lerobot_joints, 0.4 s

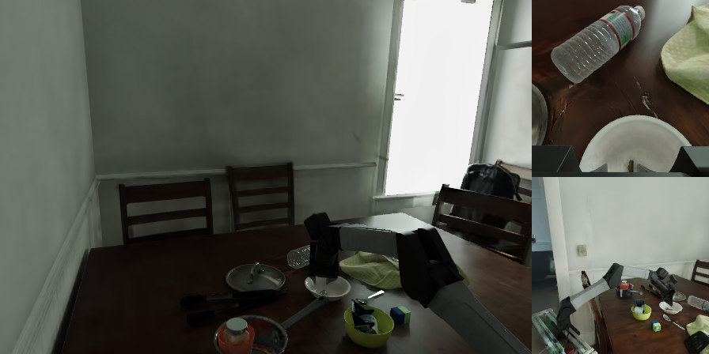R joints -23 157 142 -33 25 27, 573 -297 42, 40 -62 -68, -85 -52 -3, 32. Camera 119 568 572, 60 -77 -22, -78 -62 3
{"j1.pos": -22.8, "j2.pos": 157.0, "j3.pos": 141.8, "j4.pos": -33.3, "j5.pos": 24.5, "j6.pos": 27.1, "grip.pos": 43}

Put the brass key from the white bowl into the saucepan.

{"j1.pos": -22.9, "j2.pos": 157.0, "j3.pos": 139.9, "j4.pos": -32.3, "j5.pos": 24.4, "j6.pos": 26.9, "grip.pos": 43}
